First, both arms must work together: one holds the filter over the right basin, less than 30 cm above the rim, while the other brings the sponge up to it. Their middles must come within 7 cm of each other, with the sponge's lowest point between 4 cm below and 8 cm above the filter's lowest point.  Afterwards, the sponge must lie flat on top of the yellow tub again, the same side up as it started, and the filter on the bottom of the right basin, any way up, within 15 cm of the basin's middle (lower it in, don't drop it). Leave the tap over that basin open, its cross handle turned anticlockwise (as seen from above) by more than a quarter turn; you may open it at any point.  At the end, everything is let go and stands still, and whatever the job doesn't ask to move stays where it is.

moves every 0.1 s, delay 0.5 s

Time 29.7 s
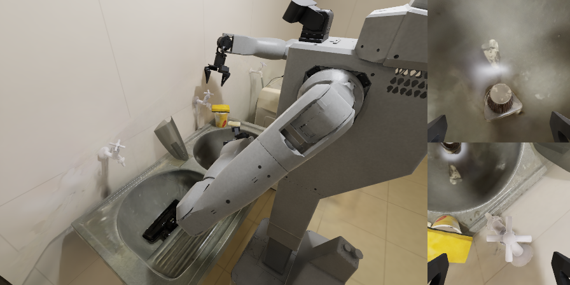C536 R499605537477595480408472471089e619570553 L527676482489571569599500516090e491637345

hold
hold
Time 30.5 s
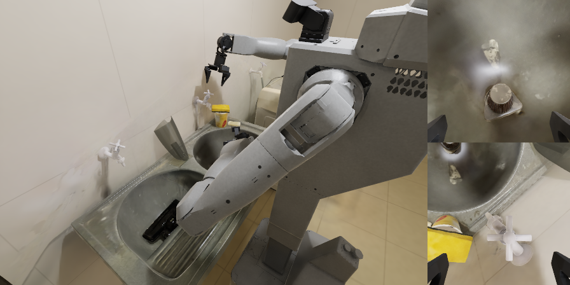C536 R500605537477595480408472471089e619570553 L527676482489571569599500516090e491637345

hold
hold
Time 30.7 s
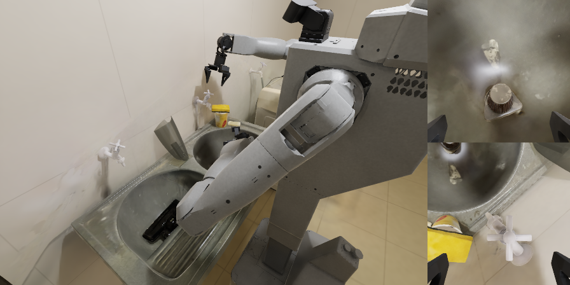C536 R500605537477595480408472471089e619570553 L527676482489571569599500516090e491637345

done
